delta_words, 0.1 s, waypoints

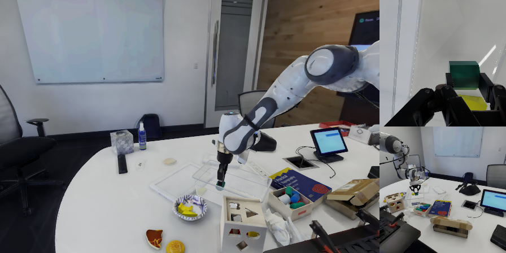R 171 602 878, -4 100 0, -36 -1 -93, 39. Camera 681, 1 35 94, 100 -3 0

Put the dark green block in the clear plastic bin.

R left 1 down 16 away 8 tipaway 1 ccw 1 close 38
